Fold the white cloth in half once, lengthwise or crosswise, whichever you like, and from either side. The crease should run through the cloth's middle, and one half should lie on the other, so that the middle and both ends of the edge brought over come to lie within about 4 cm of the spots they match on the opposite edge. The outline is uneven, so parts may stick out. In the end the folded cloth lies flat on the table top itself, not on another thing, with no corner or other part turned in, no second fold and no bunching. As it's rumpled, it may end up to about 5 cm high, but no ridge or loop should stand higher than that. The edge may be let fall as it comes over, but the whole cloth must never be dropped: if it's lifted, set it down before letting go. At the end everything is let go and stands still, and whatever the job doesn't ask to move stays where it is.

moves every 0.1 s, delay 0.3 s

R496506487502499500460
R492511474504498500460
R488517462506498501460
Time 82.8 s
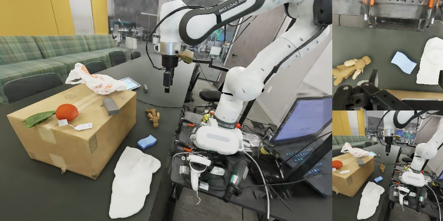C532 R517563407514599504484506402084e620458391

R490516467506499501460
R490517465506499501460
R489518465505499501469
R487520460506499501479
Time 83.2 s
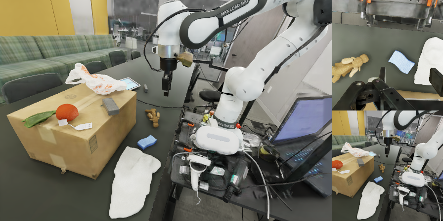C532 R515566401514599508487510401059e619457391

R489516468505500501487
R487516467505500501500
R485516466505499501500
R483518461507498501500
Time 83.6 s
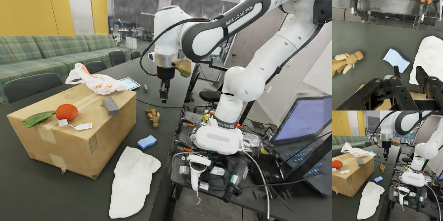C532 R513570392512598514489515402026e615456390

R485515469506499501500
R485516468506499501500
R483518467506498501500
R482520463507498501500
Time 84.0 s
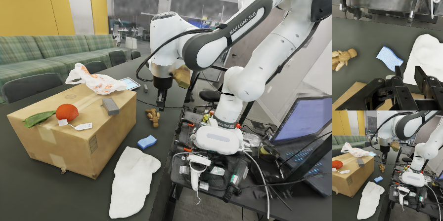C532 R511576380511597520490521403023e607455389

R485516469506498500500
R484518467506499500500
R483519466506499501500
R482522461507498501500
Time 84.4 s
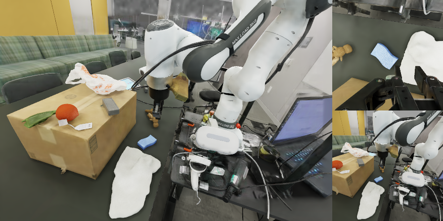C532 R509580371510596525492526404023e600454388

R485518468505499501500
R485520466505499500500
R484521466506499500500
R483523462508498500500
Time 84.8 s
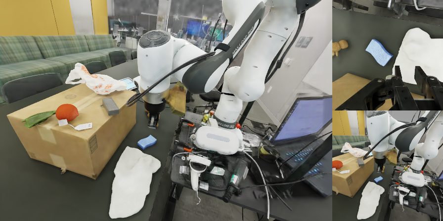C532 R506586360508594532494533406023e586455387

R487518468506499499500
R487520467506500499500
R485521467507500499500
R484523464509499500500
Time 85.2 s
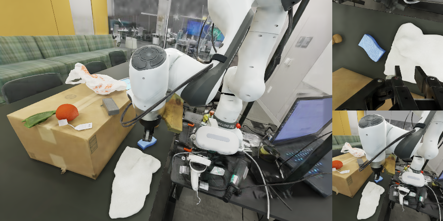C532 R503591352505593536496537407023e574457387

R487520470507499500500
R486523470507499500500
R484524470508499500500
R482526467509499501500
